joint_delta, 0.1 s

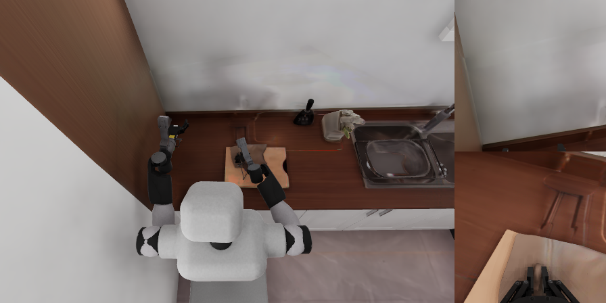R joints 10 17 -28 -98 28 47 -14, 523 -78 39, 72 25 -64, 33 -94 1, 11. L joints -11 9 -1 -117 -8 50 -6, 574 222 291, 96 -13 -23, -13 -99 -2, 70. Camera -136 -35 1255, 49 2 -87, -1 -100 -2

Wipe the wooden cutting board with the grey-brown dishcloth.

R469518539481513497489489
